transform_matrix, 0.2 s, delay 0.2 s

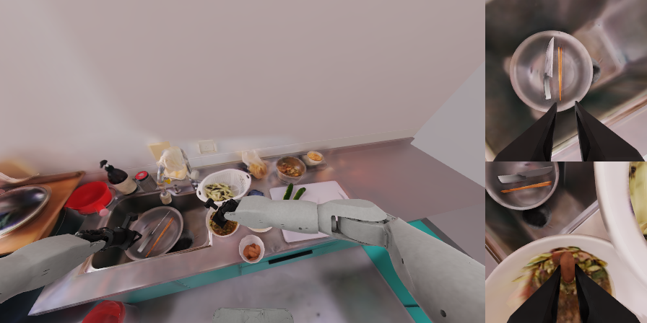R 506 193 246, 22 41 -89, 87 -49 0, 22. L 413 574 245, 41 -13 -91, -30 -95 0, 29. Base. Camera 153 61 998, 72 1 -69, 1 -100 0
right matrix: 0.432 0.874 0.222 0.506 0.773 -0.486 0.408 0.193 0.464 -0.005 -0.886 0.246; gripper: 0.022
left matrix: 0.864 -0.297 0.406 0.413 -0.268 -0.955 -0.128 0.574 0.425 0.002 -0.905 0.245; gripper: 0.029
base: 0.000 0.000 0.000

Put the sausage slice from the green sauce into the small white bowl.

right matrix: 0.437 0.873 0.215 0.497 0.777 -0.487 0.400 0.184 0.454 -0.007 -0.891 0.264; gripper: 0.021
left matrix: 0.864 -0.297 0.405 0.413 -0.268 -0.955 -0.128 0.574 0.425 0.002 -0.905 0.245; gripper: 0.030
